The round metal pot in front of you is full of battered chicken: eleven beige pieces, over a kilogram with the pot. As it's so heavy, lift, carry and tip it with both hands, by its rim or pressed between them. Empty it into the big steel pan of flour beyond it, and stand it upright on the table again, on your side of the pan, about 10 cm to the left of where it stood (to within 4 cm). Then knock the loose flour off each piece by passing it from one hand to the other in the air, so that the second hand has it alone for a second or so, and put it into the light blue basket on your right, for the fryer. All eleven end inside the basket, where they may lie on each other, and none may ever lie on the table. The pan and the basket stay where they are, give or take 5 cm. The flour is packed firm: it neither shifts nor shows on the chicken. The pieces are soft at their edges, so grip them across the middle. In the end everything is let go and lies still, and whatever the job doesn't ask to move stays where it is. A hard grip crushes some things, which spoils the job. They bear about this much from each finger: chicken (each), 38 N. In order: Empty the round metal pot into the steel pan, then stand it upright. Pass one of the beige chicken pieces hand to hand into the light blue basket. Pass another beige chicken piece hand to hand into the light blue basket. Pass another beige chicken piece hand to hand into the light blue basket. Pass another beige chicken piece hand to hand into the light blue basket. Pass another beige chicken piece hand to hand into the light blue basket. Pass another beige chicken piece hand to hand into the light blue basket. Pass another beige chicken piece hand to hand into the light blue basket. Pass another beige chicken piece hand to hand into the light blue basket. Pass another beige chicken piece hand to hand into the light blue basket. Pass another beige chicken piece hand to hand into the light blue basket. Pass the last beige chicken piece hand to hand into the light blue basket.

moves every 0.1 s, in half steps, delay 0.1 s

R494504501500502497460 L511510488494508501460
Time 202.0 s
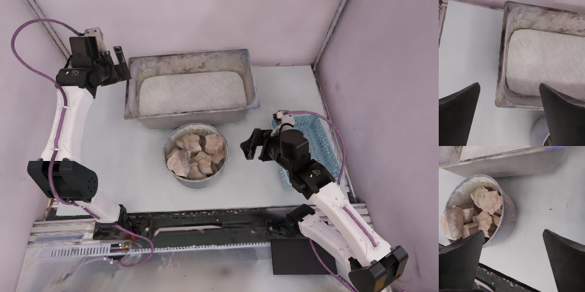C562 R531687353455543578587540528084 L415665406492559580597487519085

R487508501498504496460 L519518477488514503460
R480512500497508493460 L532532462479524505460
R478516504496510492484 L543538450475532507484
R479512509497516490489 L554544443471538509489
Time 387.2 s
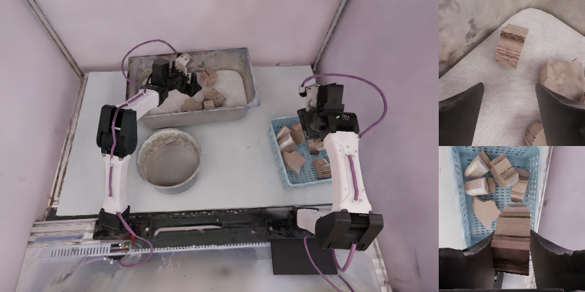C562 R583686363514581557594471517041 L478714441566537566573492432073

hold
hold
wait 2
R504518505505502506490 L513506509
R510534510512504514490 L525512520
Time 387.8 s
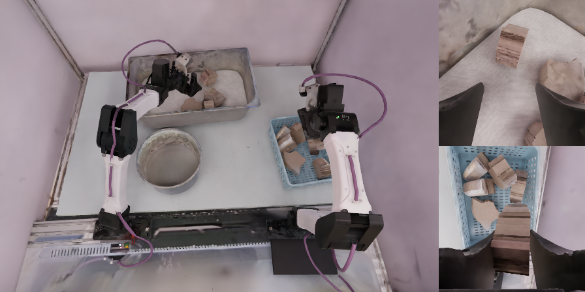C562 R583686363515581557594471516041 L478714441566538565573492432073

R514552518521506522490 L538520532
R516552526532506528490 L546530538
R511546540541504532490 L545534540
R508542547547504534490 L540534544
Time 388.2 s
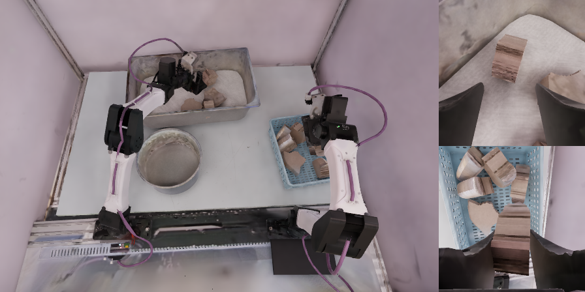C562 R588697362513580559597477509041 L484716446567536565571493430073

R507538555549504535490 L530528537496496499500
R507534559551504535490 L522522531496494499500
R503532557548502532490 L510516517496494499500
R499532553545500527490 L503508510496496499500
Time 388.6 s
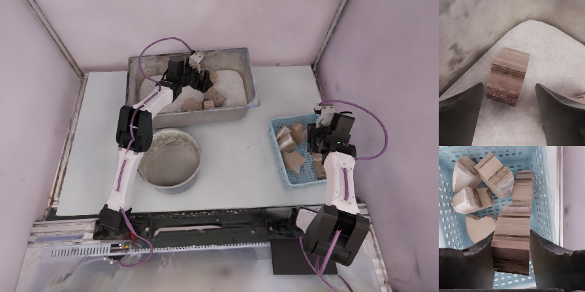C562 R592709364507572569600491500041 L490720452567536565571493430073

R493534547536496519490 L498502503
R490540542528494513490 L496502502
R490546535520494510490 L496502502
R493546530517496507490 L496504502
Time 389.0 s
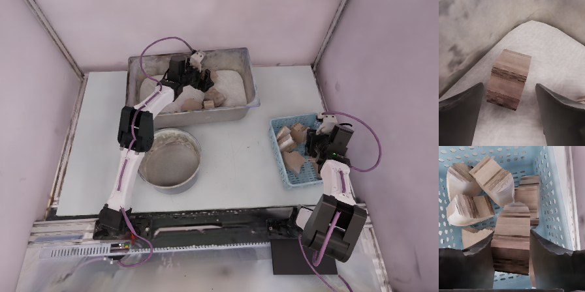C562 R592720367502564577600498498041 L491721452567537565571493430073

R496532526516496504490 L496502502
R497520525515496503490 L496502502
R497498525515496503519 L498500503500498500491
R496496519511498505519 L498500503500498500491
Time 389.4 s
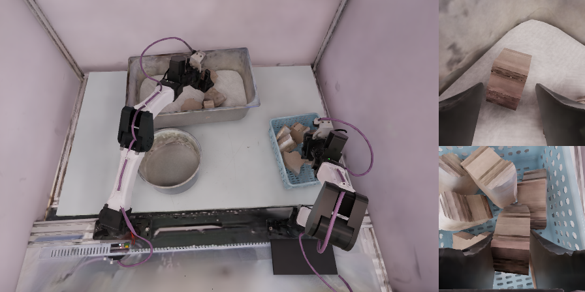C562 R592727369502561579600498499041 L491721452566537565572492431072

R495496511507498507516 L498500503500498500482
R493498507504498508500 L497500500500498500482
R490502503501498508500 L497498500500500500482
R490502503501498508500 L500498500500500500482
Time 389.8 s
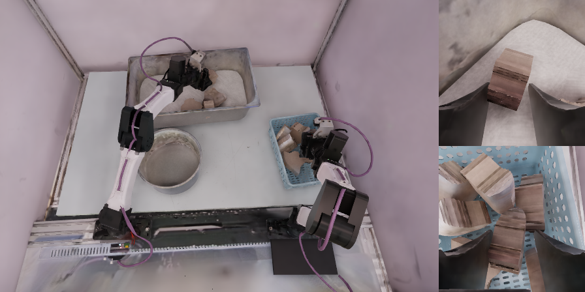C562 R592726370502559581600498499059 L490721452566537565573492432047

R490502503501498506500 L500500500500500500482
R492502501 L501498498500500500482
R496502499 L501498498500500500482
R496502499 L500498500500500500491
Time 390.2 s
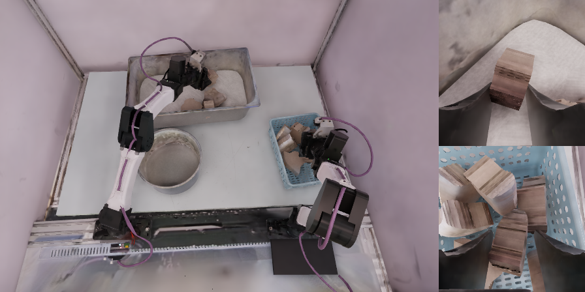C562 R592726371500558581600500500059 L490721452566537565573492432043

R497502498 L500500500500500500491
R498492489 L496486495500500500491
R499482477 L491472491
R500452463 L484444484
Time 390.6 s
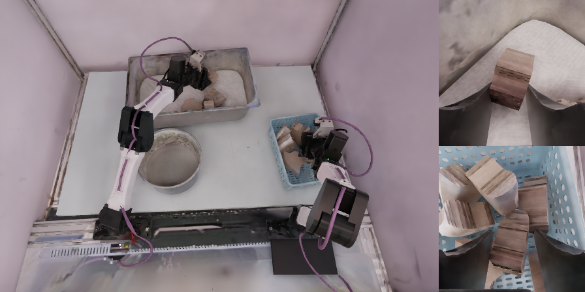C562 R591726370500558581600501500059 L490721452566537565573492432042

R499426447 L477414474
R494412456496498502500 L481404464495502496490
R492404474493496503500 L484394464494502491490
R491410489490494503500 L488394472497502488490
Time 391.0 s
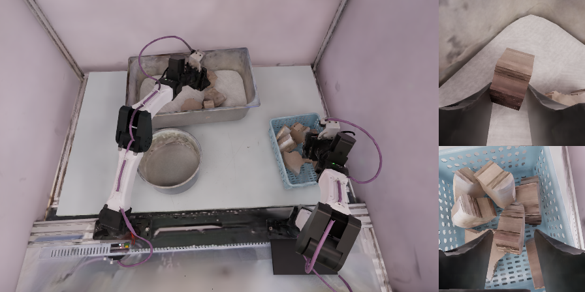C562 R592715366501555583600501498059 L489718449565541564573489432042

R476432500484492516525 L493410468488504479490
R461446506480492525525 L495426462477504474490
R444460519475490534518 L500434458471504469490
R431470527474490543500 L502428457467504467490
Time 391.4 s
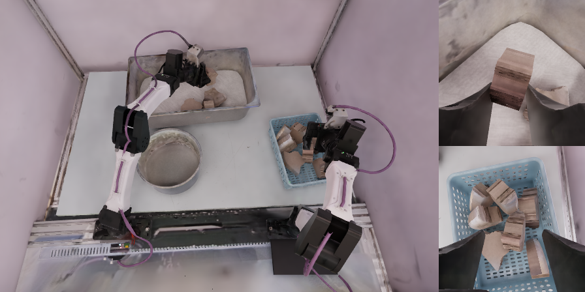C562 R591703368496558582600507500083 L490713446568542560572478434042

R425476529474488546500 L506414457470506463490
R423474531475490548500 L509402460471506462490
R424468534475490548500 L511390464472506460490
R423464535477490550500 L512388462473506459490
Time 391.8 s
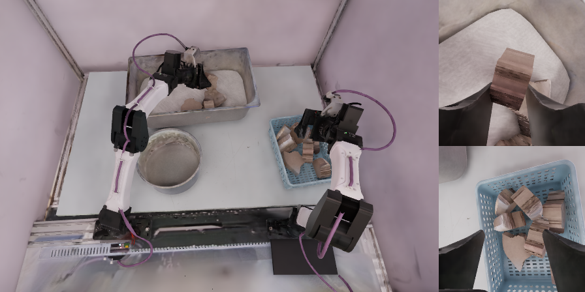C562 R582701375479564574596527503083 L491713441572545552569457442042

R422462533477490550500 L516394460470508459490
R421462532477490550500 L515404459469506461490
R421460532477490550500 L512404462469506461490
R419458533477488550500 L513404465469506461490
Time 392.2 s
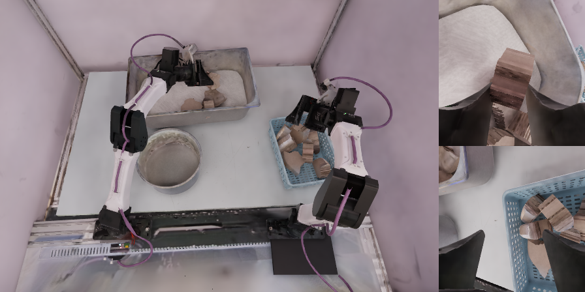C562 R572697383460564566586551503083 L494707436580542543559434453042

R421458532477488550500 L512404467469506461490
R421456532477488550500 L513404468471506462490
R421456532477488550500 L512410469469506461490
R419454530478488551500 L514412471469506461490
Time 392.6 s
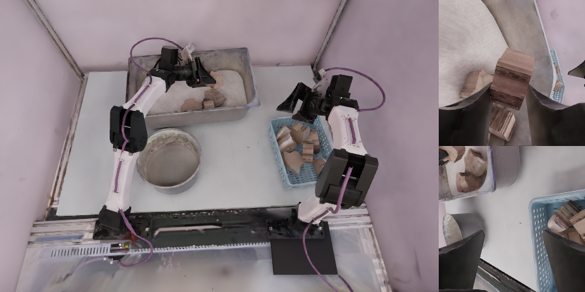C562 R562694391444559558573569500083 L497703432585537536549419469042

R421452532477488552500 L514414473472506460490
R421450532477488552500 L515416476472506460490
R423446535478486551500 L515420476472506460490
R421446537478486551500 L516428474469508461490
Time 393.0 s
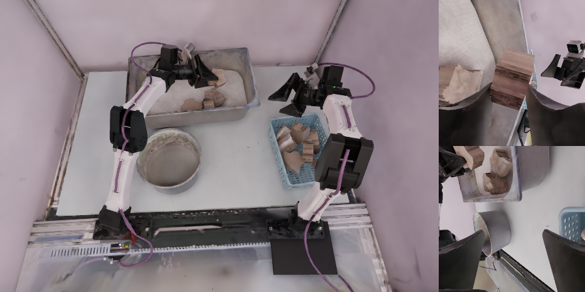C562 R554691397431552550557582495083 L499698430590530532537409483042

R421444537481486550500 L517434473469508461490
R423442538483488552500 L520432472469508461490
R424440541483488552500 L523436472469508461490
R431438541487488549500 L524434473471510465490
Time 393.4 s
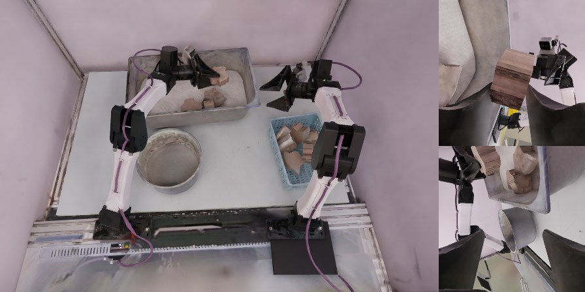C562 R543688404417538541535593484083 L502694429594521528520402504042

R447444533492490539500 L518436478482508470490
R454446526494490533500 L519440477487510473490
R461446524497490528500 L519454477489510477490
R462450525498490526500 L519464477487510481490
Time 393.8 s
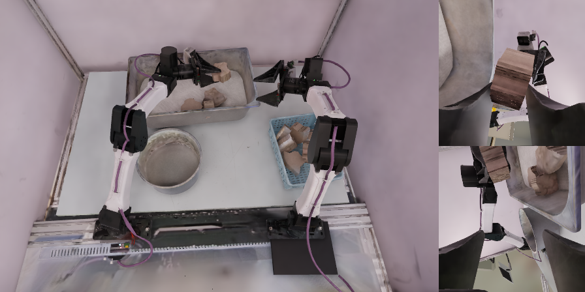C562 R537685409411527538520596479083 L503689429595513527509401514042

R463458520498490523500 L515472479490508483490
R468462517499492519500 L514480481492508487490
R473464513501494516500 L510488483493506490490
R475466511501494513500 L510488483493506490490
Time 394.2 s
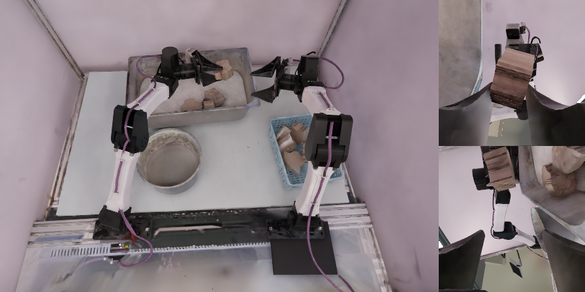C562 R533682412408519535511597476083 L505685428596508525502402521042

R476472510501494513500 L509490484494506491490
R474478508498492513500 L512492484494506491490
R475482507497494510500 L511490485497506490490
R480486503500494507500 L508496486500506493490
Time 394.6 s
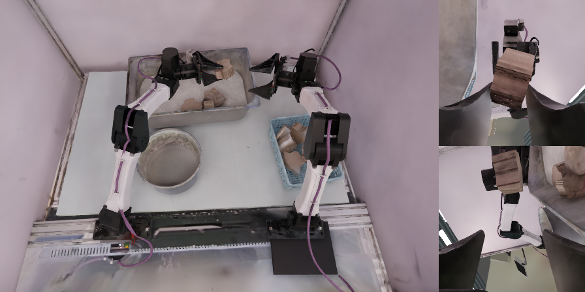C562 R531679414407513534504597475083 L506684427597505525498403526042

R486488499 L508500486501506496490
R488492499 L505506486501506498490
R490494497 L504508488501506498490
R490498497 L505508489
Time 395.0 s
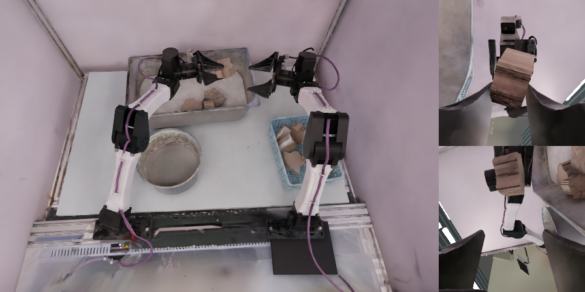C562 R530678414406511533503597475083 L507683427597504524497404526042

R490498497 L503502492
R491496499 L502500497
R494496501
R500496503
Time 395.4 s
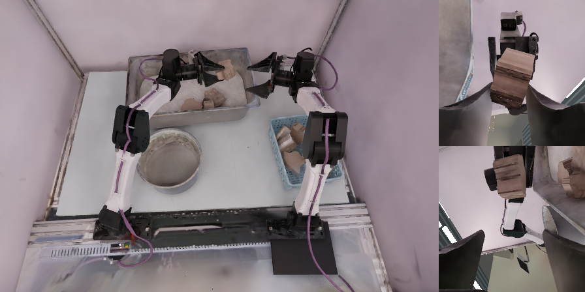C562 R529678414406511532503597475083 L507683425598503522497403525042

R503496502 L499504502
R503494502
R502496501
R502496501
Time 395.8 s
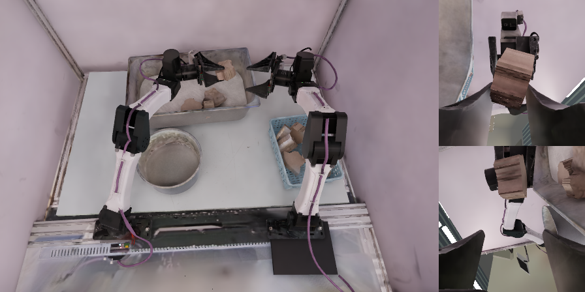C562 R529678414406511532503597476083 L507683425598503522497403526042

hold
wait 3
R498496503496504495500 L499500502511498505490
R495490506494506491500 L499500502520498510490
R490484510492510487500 L499500502534498517490
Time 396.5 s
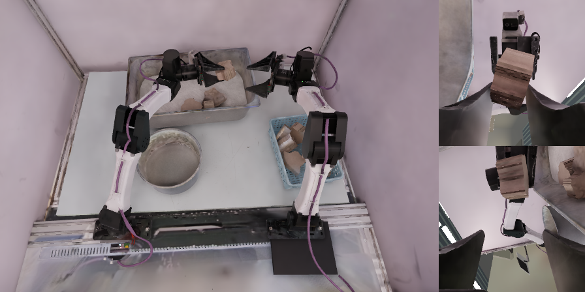C562 R529677414406511532503597475083 L507684425598503522497403524042

R485484514490512483500 L499496502545498523490
R480492510488514479500 L499488504554498524490
R479498509486514478500 L499474504561498524490
R483506507485516477500 L498468503564498524490
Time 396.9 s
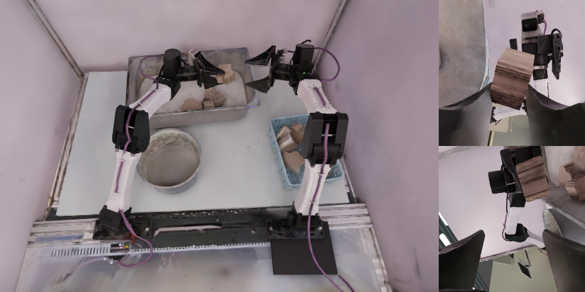C562 R527673417408518535508596473083 L507688425597509522507401509042

R485512507483516476500 L500468500564498524490
R487512508483518476500 L500464497566498525490
R487510508485518477500 L500452497567498526490
R484514508485516477500 L500436497571498524490
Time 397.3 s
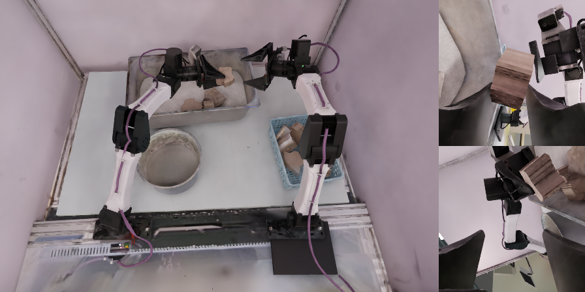C562 R525672418413529539515593466083 L507693426596516524519403487042

R487514508485516477500 L498422496574498524490
R487514511486516475500 L496412495575500522490
R487518511484516474500 L495412496575500522490
R490524510483516476500 L495420496572500523490
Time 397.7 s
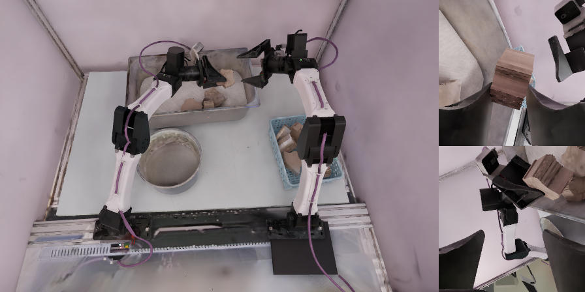C562 R522671419418538543522590461083 L507693426594521528530412463042

R489526509483516476500 L495432496570498523490
R494526505485514479500 L494440495556498518490
R496524505487512483500 L495446494544498514490
R500522503489508487500 L494444495533500509490
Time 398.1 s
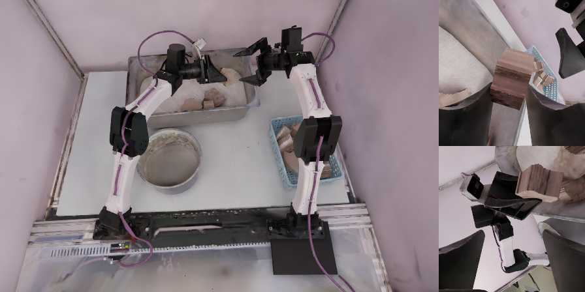C562 R520671420424548545527585455083 L508691426592522533538428442042

R502520504493506493500 L494446495524498505490
R500518503495504494500 L493444493518500503490
R499516502496504495500 L494442491514500501490
R499514502 L494440491513500499490
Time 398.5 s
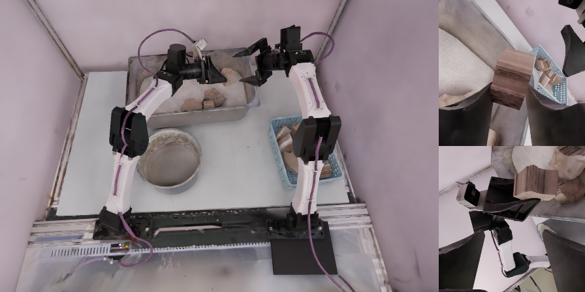C562 R521672420427551545529583452083 L507692426591524534541433438042

R497510500 L496440492513500499490
R500508500 L497450493511500498490
R500506500 L500472497506500499490
R500506500 L502494501
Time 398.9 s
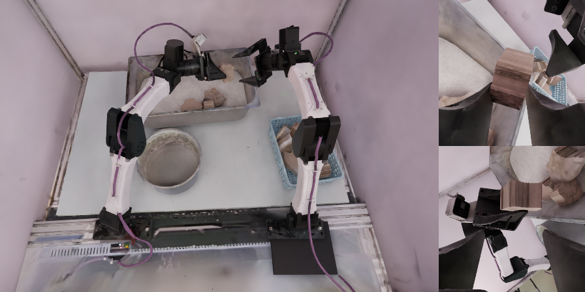C562 R520673420428552546530583452083 L507684425591521535540437434042

R500506500 L502510504
R500506500 L504512505
R500504500 L504510505
R500504500 L504512505
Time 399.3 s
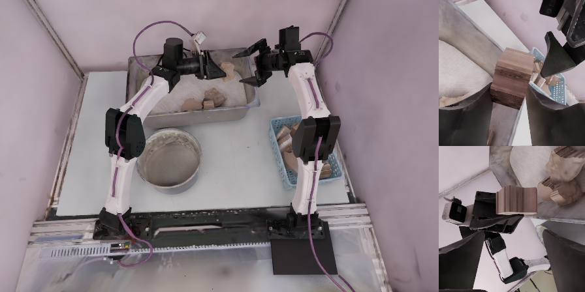C562 R520673420428553546530582452083 L507681425591521535540437433042

L502518504
L502522504
L502522504
L501520506
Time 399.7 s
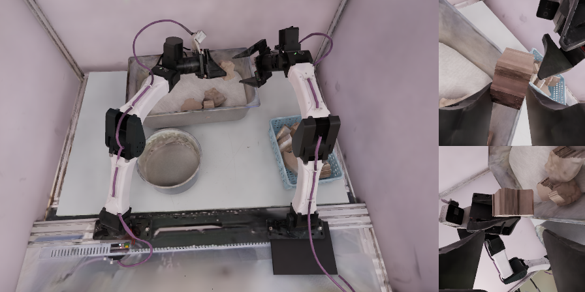C562 R520674420428553545530582451083 L507681425591520535540437433042

L500516503
L499508502
hold
L498494499
